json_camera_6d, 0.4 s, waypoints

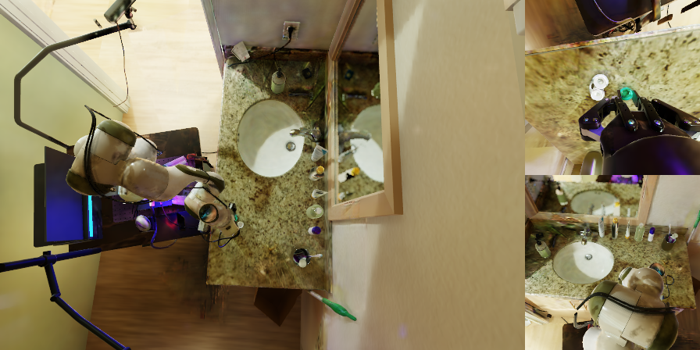R -138 210 1278, 16 21 96, 20 -96 18, 31. Camera 1311, 0 -19 -98
{"arm": {"position": [-0.138, 0.210, 1.278], "rotation": [-0.966, -0.164, 0.198, 0.200, -0.963, 0.178], "gripper": 0.031}}

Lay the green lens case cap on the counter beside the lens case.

{"arm": {"position": [-0.138, 0.209, 1.277], "rotation": [-0.968, -0.157, 0.197, 0.193, -0.965, 0.179], "gripper": 0.044}}
